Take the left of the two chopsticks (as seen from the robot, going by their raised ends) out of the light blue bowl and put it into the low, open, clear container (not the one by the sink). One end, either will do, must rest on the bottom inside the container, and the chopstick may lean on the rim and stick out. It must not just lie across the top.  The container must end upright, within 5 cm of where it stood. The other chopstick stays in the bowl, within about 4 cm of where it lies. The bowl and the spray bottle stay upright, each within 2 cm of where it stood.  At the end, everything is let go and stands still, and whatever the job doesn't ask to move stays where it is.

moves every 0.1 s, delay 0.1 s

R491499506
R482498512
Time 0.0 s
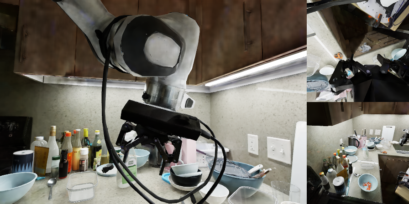C496 R493539345477594526403475503088e430443243

R464496526500501499500
R449493539500502498500
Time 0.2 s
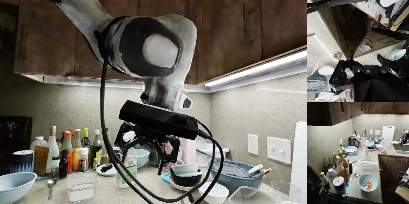C496 R490539346476594525403475503088e430443243

R439492550501504496500
R435493556501505494500
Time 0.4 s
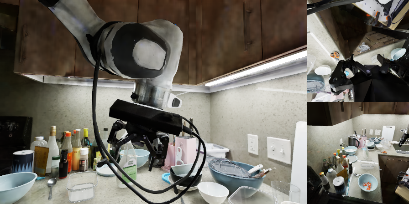C496 R482538354478595524403477503088e430443243

R436495559502506492495
R439497561501507491495
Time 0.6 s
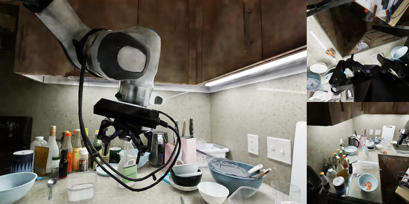C496 R473537362483595524402481505087e430443244

R443500564501508490492
R447503567500509490500
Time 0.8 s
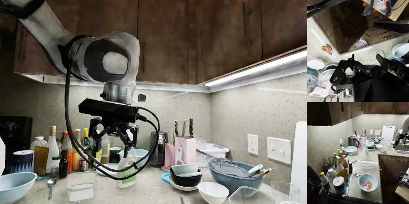C496 R464536371489596525401487508083e430441247

R451506571499510489491
R454507575498510489495
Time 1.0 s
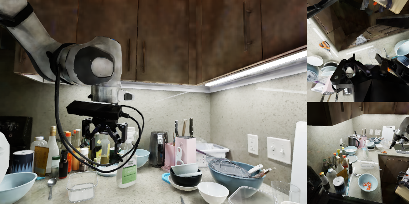C496 R456537380496596526401493512078e430439253

R458507581498510489491
R461509584497510488500
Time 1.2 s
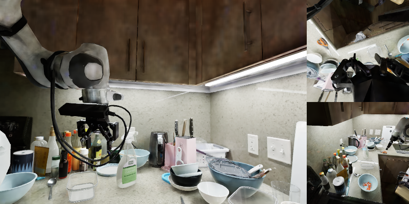C496 R449537390503597526401498516073e429436262

R467510588497510487492
R470512590497510487495
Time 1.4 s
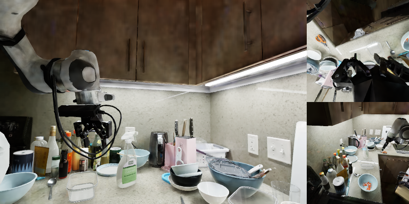C496 R443538400511597524402506520068e428433274

R473513594498510489492
R476514594498510490495
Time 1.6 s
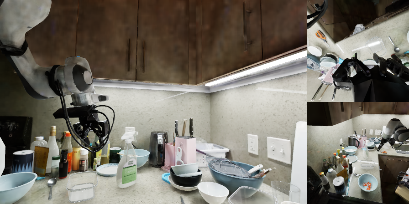C496 R439539412519595523404513524063e429433287

R481515595497509491492
R484515596497509491495
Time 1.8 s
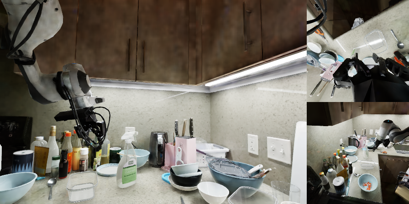C496 R436541421523595522405517526059e430434297

R489516597497509492492
R492517598498508493495
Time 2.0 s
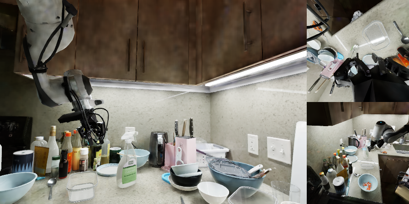C496 R434543436529593520407523530054e434438313

R497519599498507495492
R503520599499505496495
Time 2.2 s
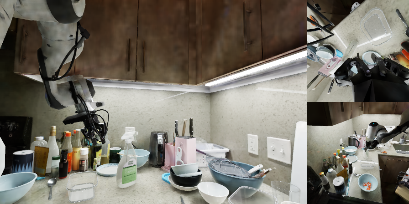C496 R433544445531593519408525531050e436443322

R512520597499504497500
R519520595499504498500
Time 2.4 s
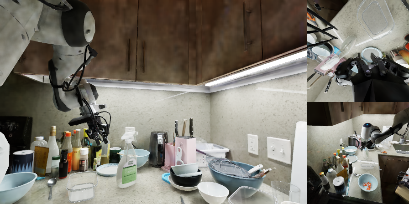C496 R434548461533593518409526533046e437452336

R524518585499502498500
R527516577
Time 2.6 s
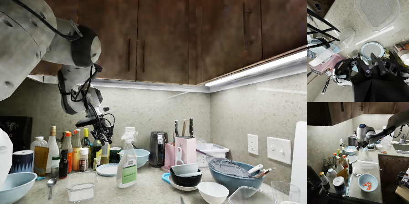C496 R438551472533593518410526535046e437461345

R524513560
R520509547
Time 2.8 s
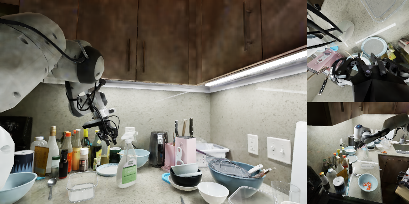C496 R441553479533593517410526535046e437468351

R511504531
R505499520
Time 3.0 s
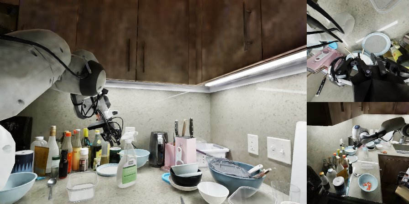C496 R445555486534593517410526535046e437476355

R501497512
R500495507
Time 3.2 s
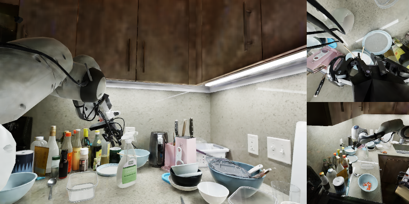C496 R445555487534593518410526535046e437479357

R500496505
R501496503
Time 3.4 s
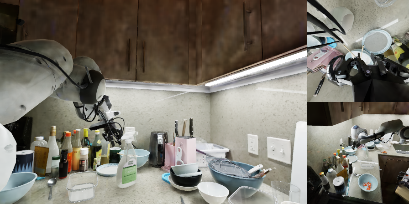C496 R445555488534592517410526535046e437480357

R501497503
R501498503
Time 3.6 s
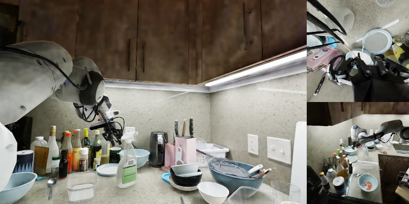C496 R445554488535592517410528535046e436481358

hold
hold
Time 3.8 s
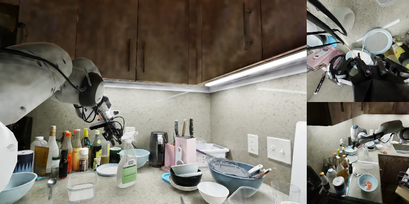C496 R445554489535592517410528535046e436482358

hold
hold
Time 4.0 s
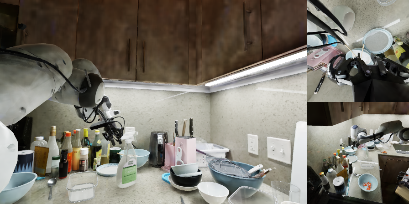C496 R445554489535592517410528535046e436482358

hold
hold
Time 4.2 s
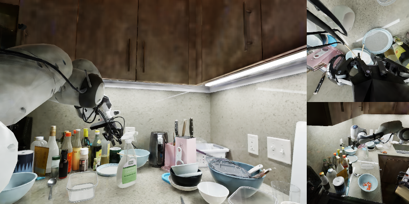C496 R445554489535592517410528535046e436483358

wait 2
R504511500
R508522501
R512533503500501500500
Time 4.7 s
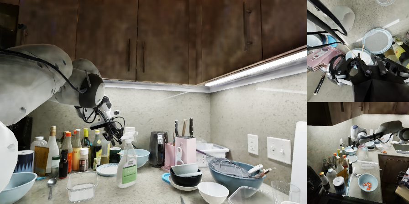C496 R446555489535592516411528535046e436483359

R513537505
R512536508
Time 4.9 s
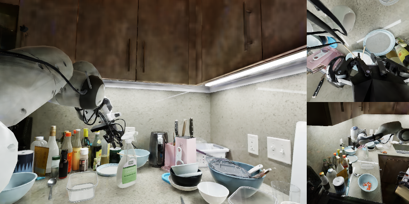C496 R448561488536592514411529535046e436485359

R508525508
R506520509503500502500
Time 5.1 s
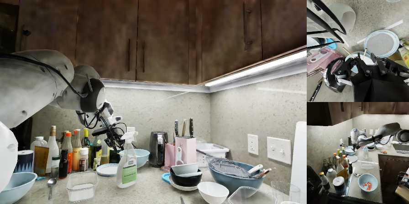C496 R450566488536592514411530535046e437487360

R505515509503500502500
R504513510503500502500
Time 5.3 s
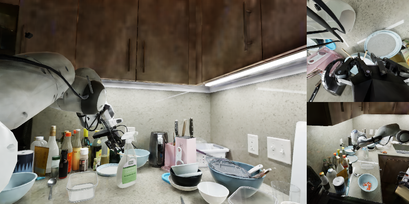C496 R451568489536592514411529535046e437488361

R504513510503500502500
R504513510503500501500
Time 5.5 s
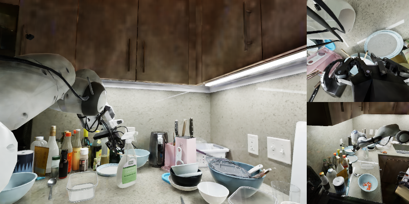C496 R451570489536592514411529535046e437489361

R504512509503500501500
R504512509503500501500
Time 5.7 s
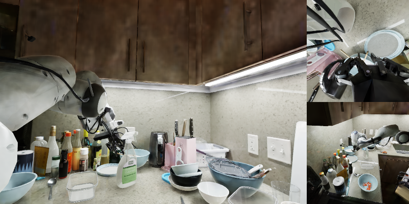C496 R452571489536592514411529535046e437491361

R503511509503500501500
R502508509503500501500
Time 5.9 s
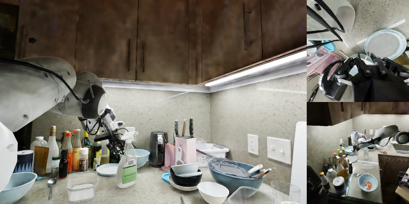C496 R452573489536592514411529535046e437492362

R501506509503500501500
R501503508503499501500
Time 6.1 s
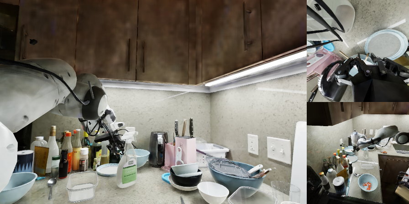C496 R453573489536592514411529535046e437492362

R500502508503499501500
R500502507503499501460
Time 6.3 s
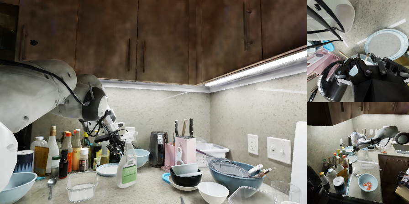C496 R453574490536592514411529536046e437493362

R500502507503499501460
R501502505502499501460
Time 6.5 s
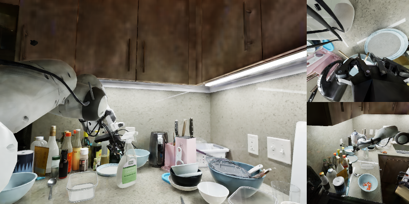C496 R452573491536592515411528535033e438493362

R501502503501500501467
R501501502501500501476
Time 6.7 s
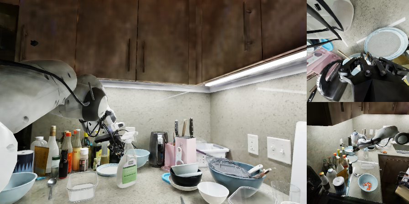C496 R453574491535592516411528535014e438493362

R500500501500500501486
R499499500500500500492
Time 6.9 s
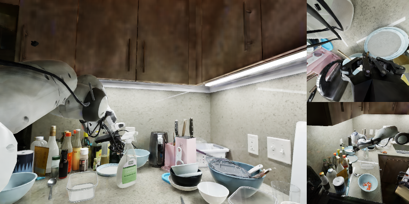C496 R453574491535592516411528536008e438493362

R499500500500500500492
R496497493500500500492
R493494487
R486486476
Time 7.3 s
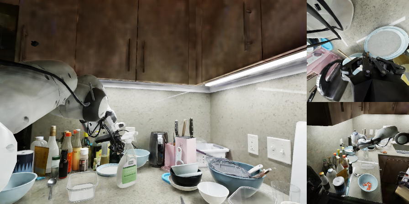C496 R453574492535592517410527535008e438493362

R480477465
R473462453
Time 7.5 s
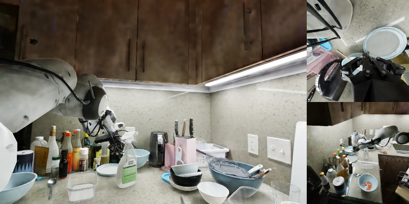C496 R450573491534592518410526534008e438489361

R467450443
R465446430498502499492
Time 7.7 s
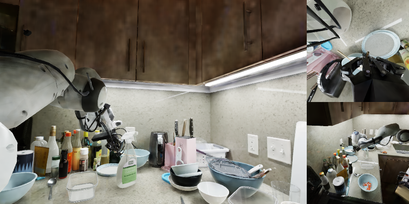C496 R446567487534592518410526534008e437482358

R465447419498502499492
R469456408498501499492
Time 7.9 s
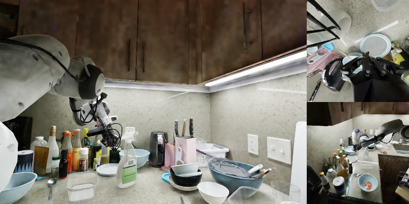C496 R439559481533593518409526534008e435472353

R474464400499500500492
R479475393499496503492
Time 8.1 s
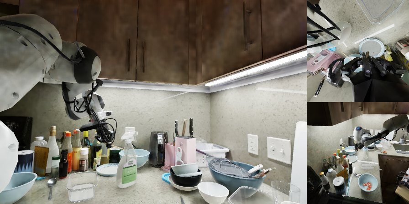C496 R433553472532593519409525533008e434462346

R483483389500492505492
R488492385500487508492
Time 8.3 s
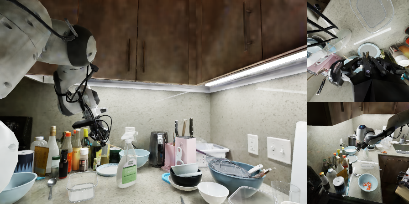C496 R428550462529594520407522530008e434453337

R492499383501483510492
R496507382501480511492
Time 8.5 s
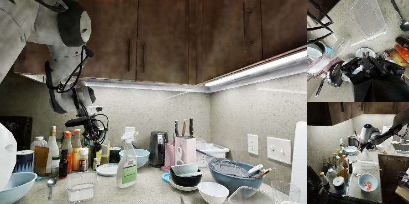C496 R424549450520595523404515522008e434445326

R499513382502479511492
R502522385502481509492
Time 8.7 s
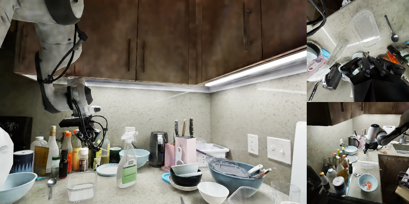C496 R421551438510596526401507511008e433439315

R503528388502483507492
R506532400501487504492
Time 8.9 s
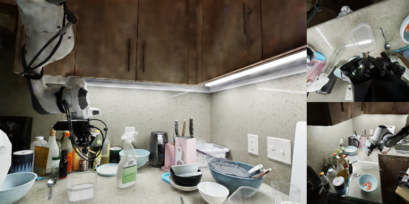C496 R420554425501596528400501502008e432436306

R508533412501491501492
R508528431501495499492
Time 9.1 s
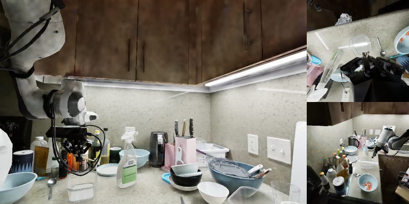C496 R420559414498596528400499496008e431434299

R506523446
R505514462
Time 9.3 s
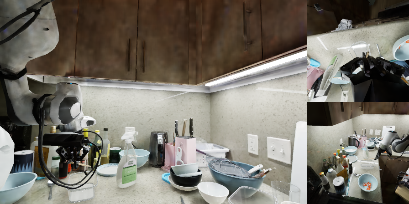C496 R420563407497596529400499495008e430434296

R505507472
R505503479
